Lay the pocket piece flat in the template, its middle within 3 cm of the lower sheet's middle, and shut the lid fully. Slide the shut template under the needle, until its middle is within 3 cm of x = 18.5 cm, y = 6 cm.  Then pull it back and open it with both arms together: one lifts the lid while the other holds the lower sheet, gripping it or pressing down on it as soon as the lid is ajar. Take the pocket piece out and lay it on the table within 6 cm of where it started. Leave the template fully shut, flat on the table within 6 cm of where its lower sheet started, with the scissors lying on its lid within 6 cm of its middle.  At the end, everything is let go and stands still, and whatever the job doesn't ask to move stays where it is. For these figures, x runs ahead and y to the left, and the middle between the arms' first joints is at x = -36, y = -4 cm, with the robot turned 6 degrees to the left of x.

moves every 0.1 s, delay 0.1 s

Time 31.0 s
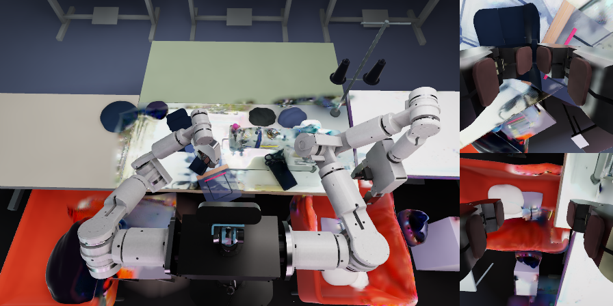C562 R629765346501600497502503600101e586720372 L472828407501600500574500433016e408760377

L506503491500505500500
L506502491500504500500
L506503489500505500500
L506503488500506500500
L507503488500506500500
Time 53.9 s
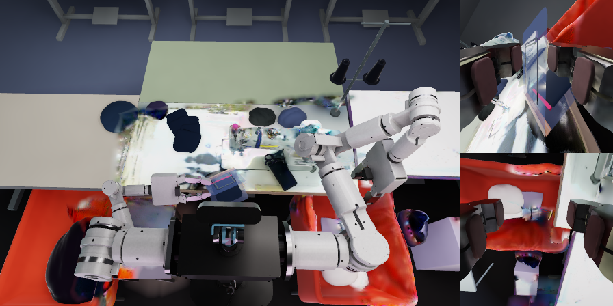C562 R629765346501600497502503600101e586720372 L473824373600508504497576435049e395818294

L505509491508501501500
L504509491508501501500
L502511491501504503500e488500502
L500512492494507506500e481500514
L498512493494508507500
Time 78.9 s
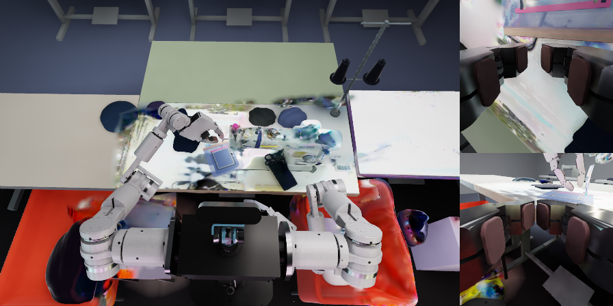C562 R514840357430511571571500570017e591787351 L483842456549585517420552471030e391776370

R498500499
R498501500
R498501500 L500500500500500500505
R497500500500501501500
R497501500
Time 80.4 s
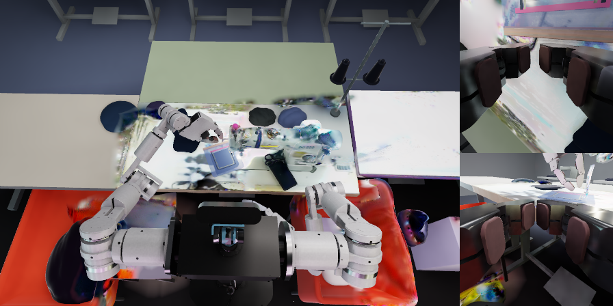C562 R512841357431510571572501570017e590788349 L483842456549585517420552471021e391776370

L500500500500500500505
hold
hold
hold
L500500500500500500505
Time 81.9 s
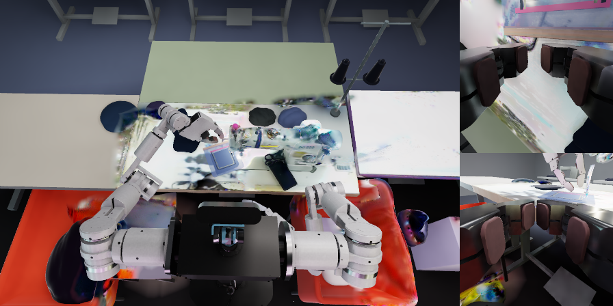C562 R512841357431510571572501570017e590788349 L483842456549585517420552471030e391776370

hold
hold
L500500500500500500505
hold
hold
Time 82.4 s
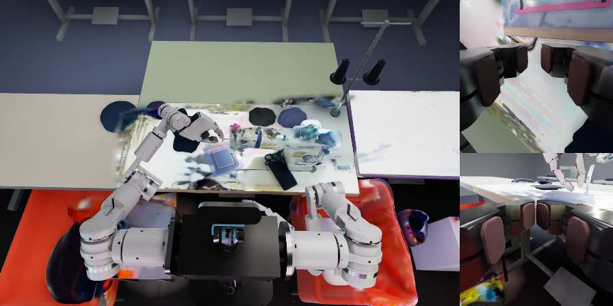C562 R512841357431510571572501570017e590788349 L483842456549585517420552471026e391776370

hold
hold
hold
hold
hold
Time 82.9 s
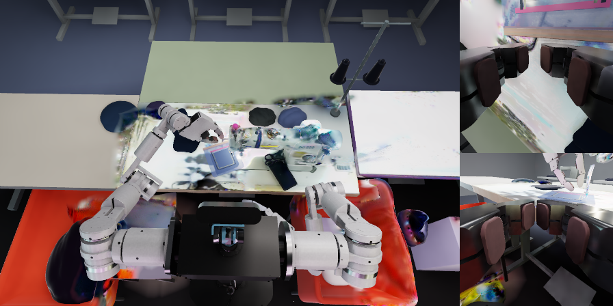C562 R512841357431510571572501570017e590788349 L483842456549585517420552471022e391776370

hold
L500500500500500500506
hold
hold
hold
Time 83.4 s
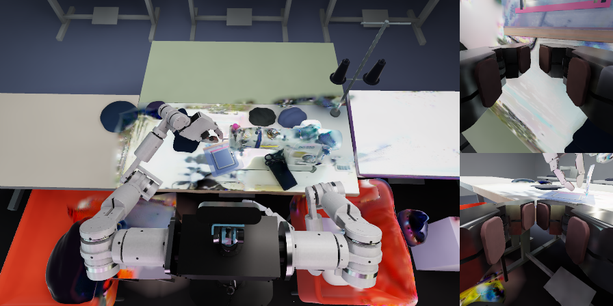C562 R512841357431510571572501570017e590788349 L483842456549585517420552471022e391776370

L500500500500500500505
hold
hold
hold
hold
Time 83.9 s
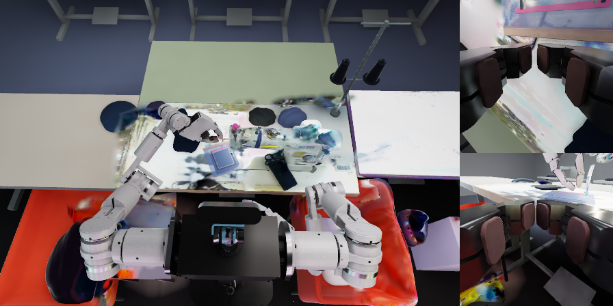C562 R512841357431510571572501570017e590788349 L483842456549585517420552471025e391776370

hold
hold
hold
hold
L500500500500500500505
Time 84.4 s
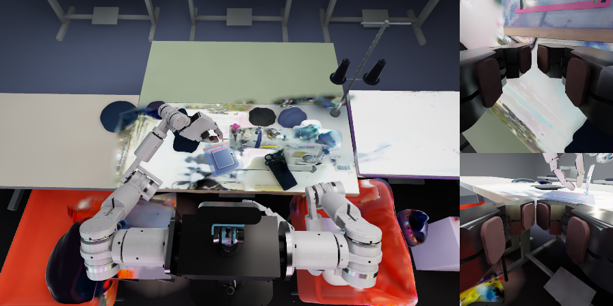C562 R512841357431510571572501570017e590788349 L483842456549585517420552471029e391776370

hold
hold
hold
hold
L500500500500500500505
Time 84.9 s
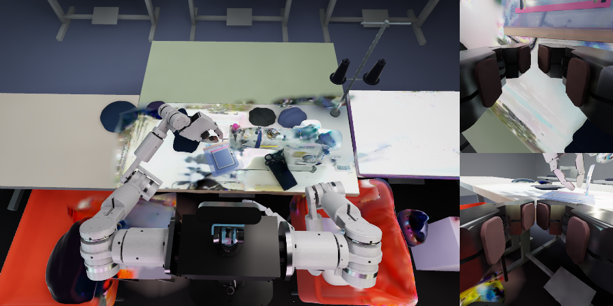C562 R512841357431510571572501570017e590788349 L483842456549585517420552471030e391776370

hold
hold
hold
hold
hold
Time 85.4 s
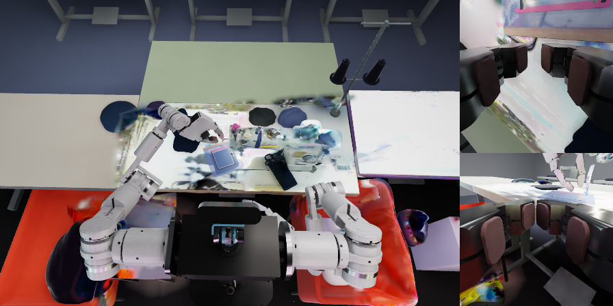C562 R512841357431510571572501570017e590788349 L483842456549585517420552471029e391776370

hold
hold
L500500500500500500505
hold
L500501500
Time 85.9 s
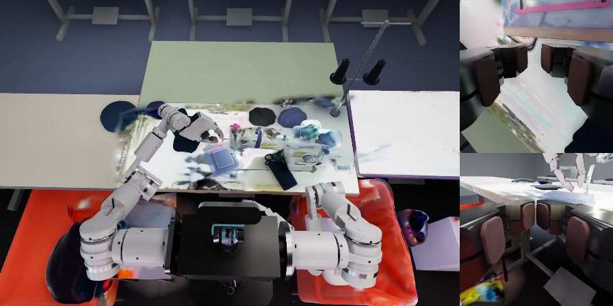C562 R512841357431510571572501570017e590788349 L483842456549585517420552471026e391776370

hold
L500501500
L500502500
L500502500
L500502500
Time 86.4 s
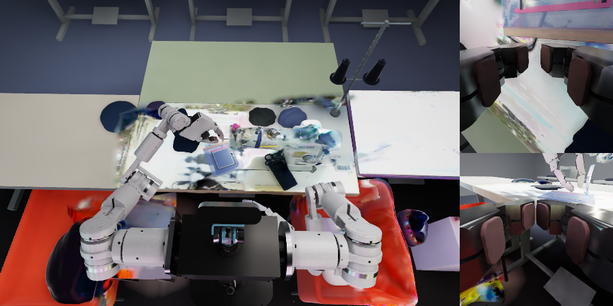C562 R512841357431510571572501570017e590788349 L483843456550585517420552471023e391777369

hold
L500502500500500500506
L500502500
L500502500
hold
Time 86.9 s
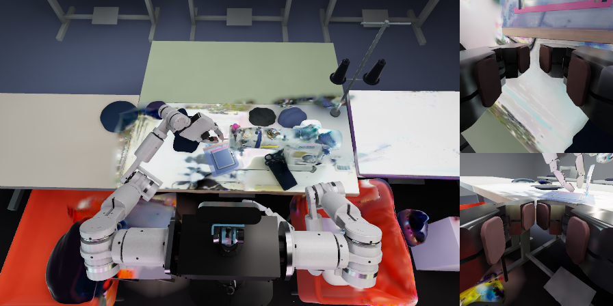C562 R512841357431510571572501570017e590788349 L483844456550585517420553471022e391777369

L500502500
L500502500
L500500500
L500500500
hold
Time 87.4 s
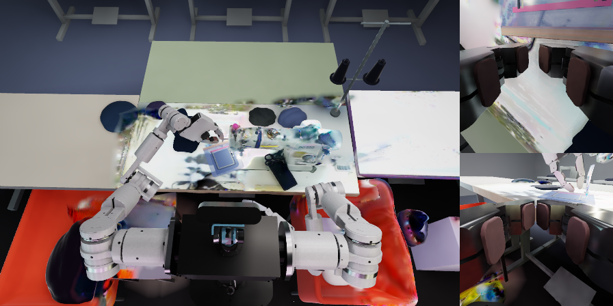C562 R512841357431510571572501570017e590788349 L483844456550585517420553471026e391777369

L500499500
L500498499
hold
R499503501 L501499496
R498506502 L502499492
R498505502501501500500 L504499488
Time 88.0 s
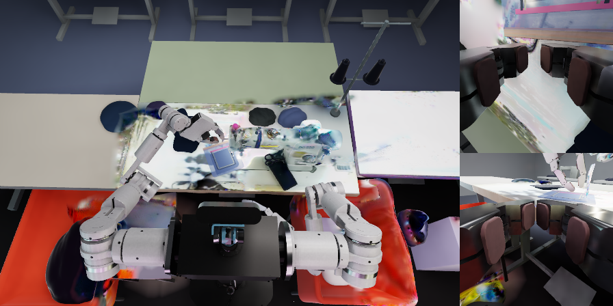C562 R512842357431510571572501570017e590789349 L484843455550585518420553471029e391778368

R499504501 L505500487
R499505501 L505501487
R499503501 L504500489
R499503501 L504500489
R499504501 L505501487
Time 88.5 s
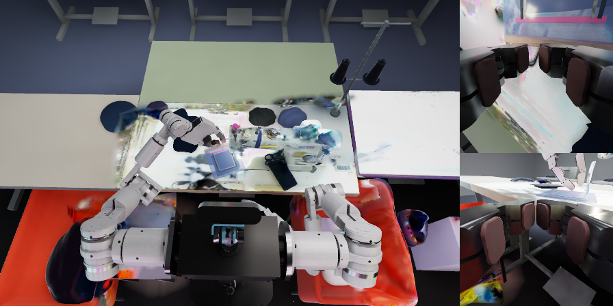C562 R511844358431509572572500569017e590790348 L486843449550585518420553471027e390782366

R499504502 L506501487
R499503501 L504500490
R499502501 L504500489
R499502502 L505501487
R499503502 L505501487
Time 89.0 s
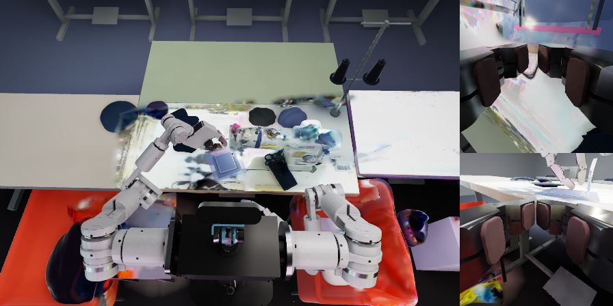C562 R511846359431509572572501569017e590790348 L489842442550585518420553472026e390785363

R500502502 L504501489
R500501501 L504501489
R499501502 L505500487
R498502502 L506500486
R499501502 L505501489
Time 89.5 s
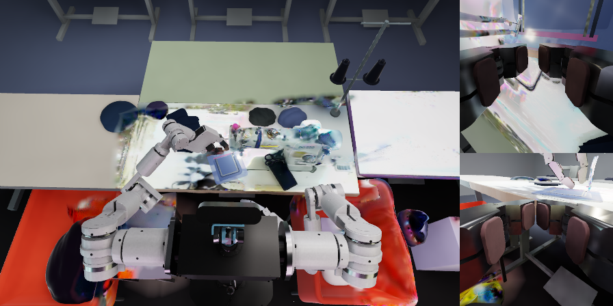C562 R510847359431510572572501569017e590790348 L490843436550585518420553471025e390788361

R499500502 L504501489
R499500503 L505500487
R499500503 L505500487
R499500503 L505501488
R499500502 L504501489
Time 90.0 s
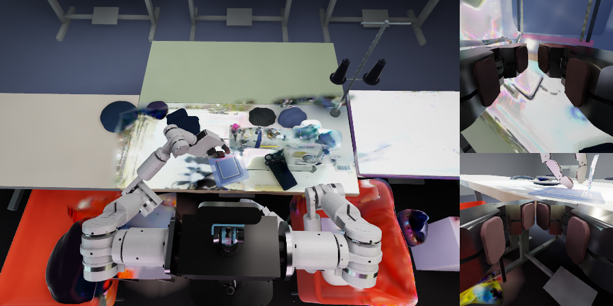C562 R510847361431510572572501569017e590789349 L492843431550585519420553471026e390791358

R499500502 L503500491
R500500502 L503501492
R500500502 L503501492
L503500492
R499500501 L503500493
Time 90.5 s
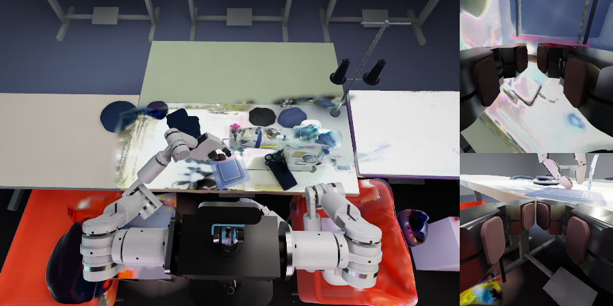C562 R510847361431510572572501569017e590789349 L493843427549585519420553471026e390793356

L502501495
L501501496
L502500495
L502501495
L501501496
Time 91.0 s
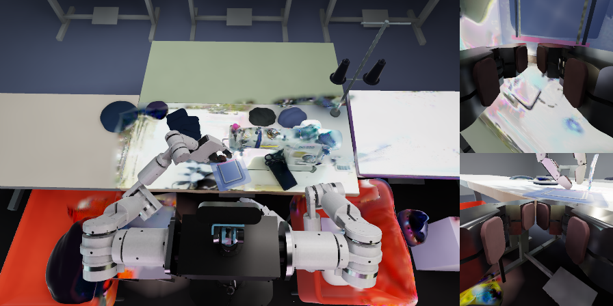C562 R510847362431510572572501569017e590789349 L494843424549585519420553471026e390794356

L501500496e497499501
L501500496
L501501497
L501500498
L501500497
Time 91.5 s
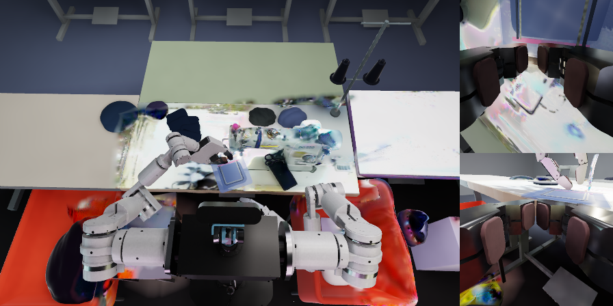C562 R510847362431510572572501569017e590789349 L495843422550585518420553471025e390794355

L501500497
L501501497
L501500498
L501500498
L501501497
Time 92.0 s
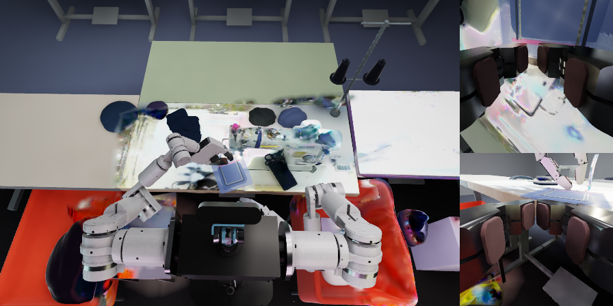C562 R510847362431510572572501569017e590789349 L496843421550585518420553472026e390794355

L501501497
L500500497
L500500497
hold
hold
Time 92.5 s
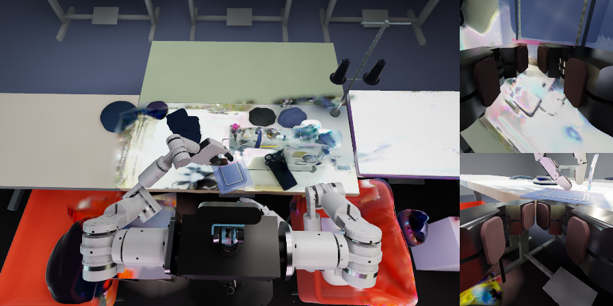C562 R510847362431510572572501569017e590789349 L496843420550585519420553472026e390795355

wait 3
R501500500 L500496500
L500493501
R501500500 L499495507
L497498512500501500500
R501500500 L496499514
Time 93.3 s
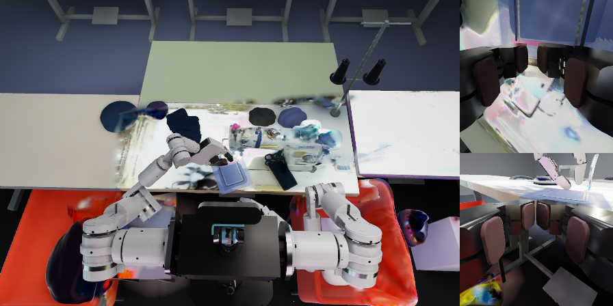C562 R510847362431510572572501569017e590789349 L495843421549585517420552472026e390794356

R501500500 L496499512
R501500499 L496500512
R502500499 L496500513
L496499514500501501500
L496500513
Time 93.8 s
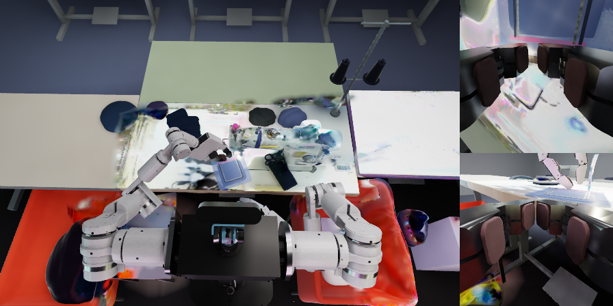C562 R510847362431510572572501569017e590789349 L493843427549586516419552472026e390791359

R501500500 L497501510
R502500500 L498503507
R502500499 L499504504
R502500499 L499505501
R502500499 L500503498
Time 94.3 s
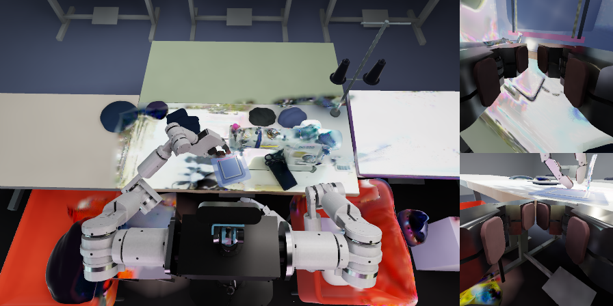C562 R511847362431510572573500569017e591789349 L492843432549585517419552472026e390789360

R502500499 L501501496
L503501494
L503501494
L503501491
L504500490
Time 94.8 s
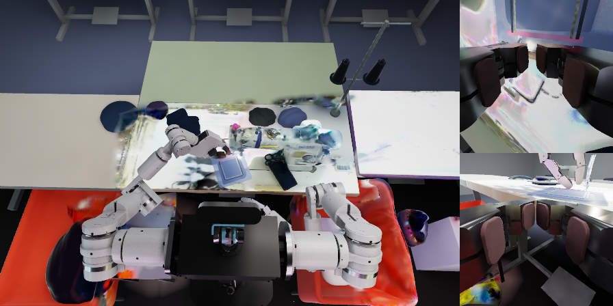C562 R511847362432510572573500569017e591789349 L493843430549585518419552473025e390790359

L503500492
L503501492
L503501492
L503500493
L502500494
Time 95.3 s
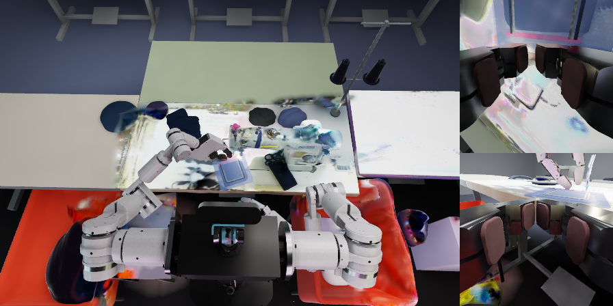C562 R511847362432510572573500569017e591789349 L494843426549585518419552473026e390792358

L502501495
L502501495
L502500495
L502500495
L501500496
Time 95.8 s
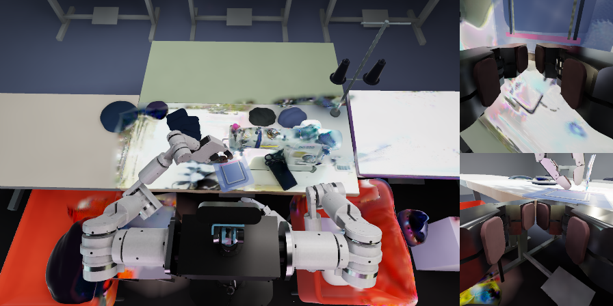C562 R511847362432510572573500569017e591789349 L495843423549585518419552473026e391793357

L501500497
L501501497
L501501497
L501500497
L501500498
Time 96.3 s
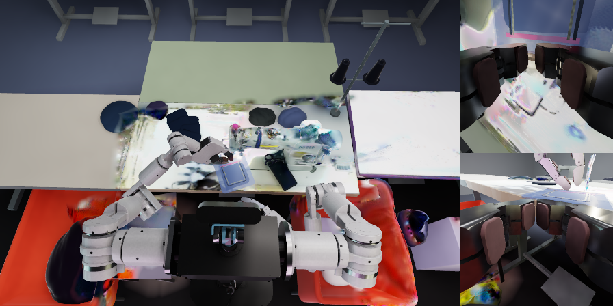C562 R511847362432510572573500569017e591789349 L496843422549585518419552473026e391794356

L501501498
L501500497
L501500497
L501500497
L501501497
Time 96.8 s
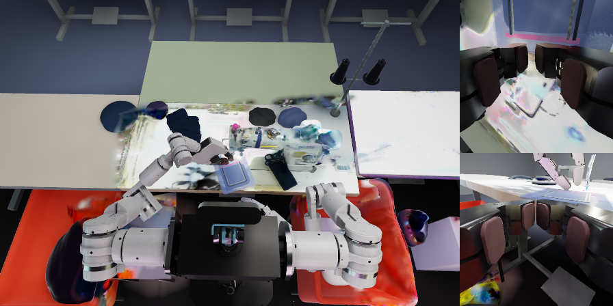C562 R511847362432510572573500569017e591789349 L496843420549585518419552473026e391794356

L501501497
L501500498
L501500498
L501500498
hold
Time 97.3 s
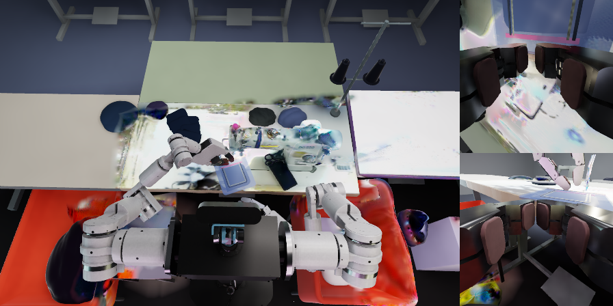C562 R511847362432510572573500569017e591789349 L497843419549585518419552473026e391794355

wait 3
L500497500
L499494500
L498495505500500499492
L498498509501500499493
L497500510
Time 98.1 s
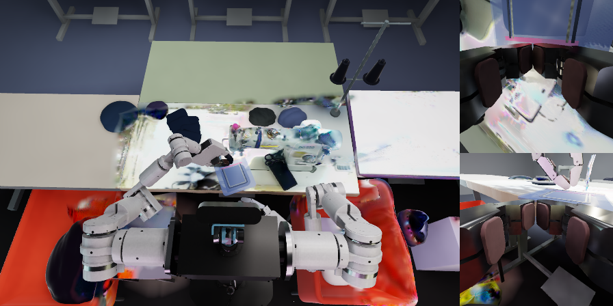C562 R511847362432510572573500569017e591789349 L497843418549586516419552473018e391794356

L497500509
L498500508500501499500
L499500504
L498500504500500500496
L498500505
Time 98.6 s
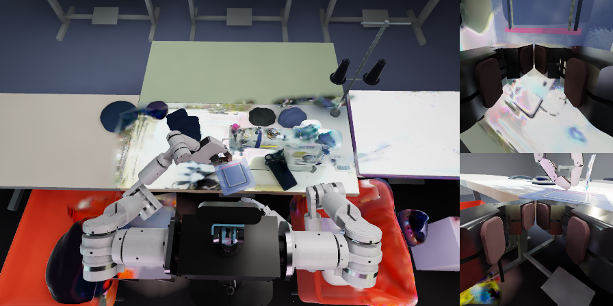C562 R511847362432510572573500569017e591789349 L496844422550585516419552473013e390793356

L498500506500500500505
L498500506
L498500505
L499500504501500499506
L499500504
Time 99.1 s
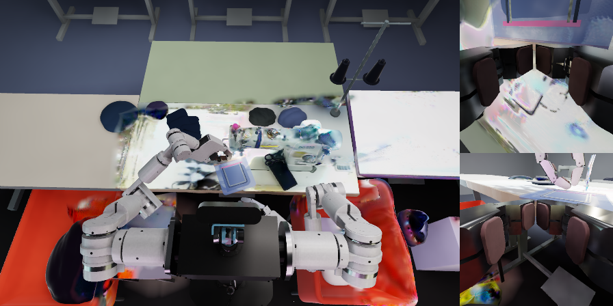C562 R511847362432510572573500569017e591789349 L495843425550585516419553474013e390792357

L498500503
L499499503
L499500503
L499500503
L499500502
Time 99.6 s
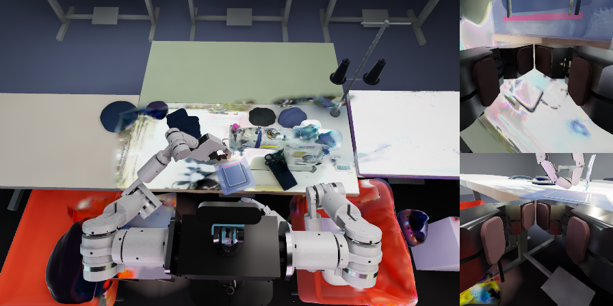C562 R511847362432510572573500569017e591789349 L494844426551585516420553474013e390792357

L500501501
L500502501
L500502501
L500502501
L500502501
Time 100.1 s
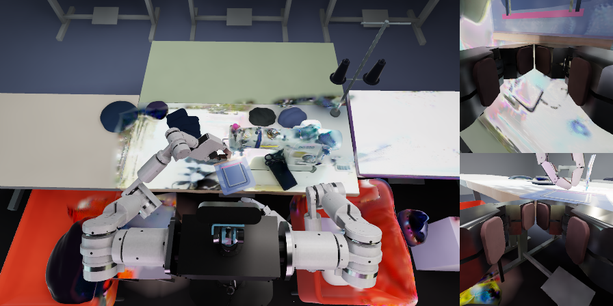C562 R511847362432510572573500569017e591789349 L494844427551585517420553474013e389792357

L500502500
L500502500
L500502501
hold
hold
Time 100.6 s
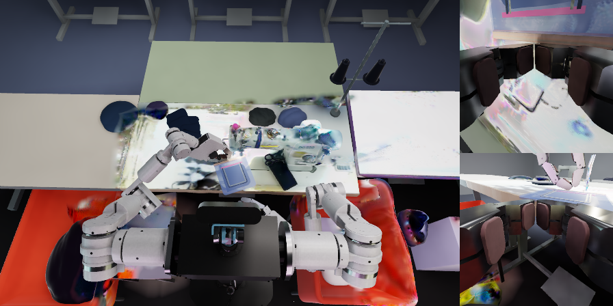C562 R511847362432510572573500569017e591789349 L495845427551585517420553474013e389792357

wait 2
L500500500
L500501500
hold
L500501499
L499502500
L499502500
L500502500
L500502500
L500500500
L500500500
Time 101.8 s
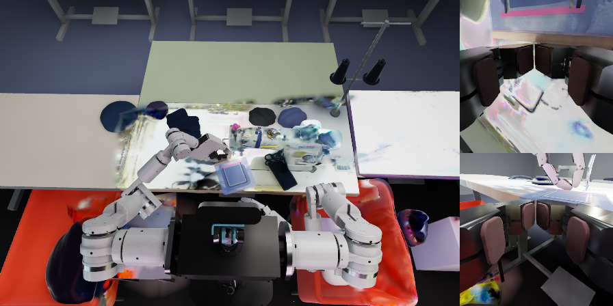C562 R511847362432510572573500569017e591789349 L495845427551584517420554474013e389792357

hold
L499500500
L500499499
L500499500
L500499498
L502499495
L503500494
L502501493
L502500493
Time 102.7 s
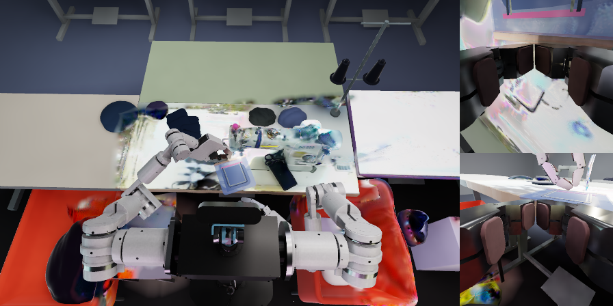C562 R511847362432510572573500569017e591789349 L495844426552584517420554474013e389793356

L503500493
L502501494
L502500494
L502500494
L502500495
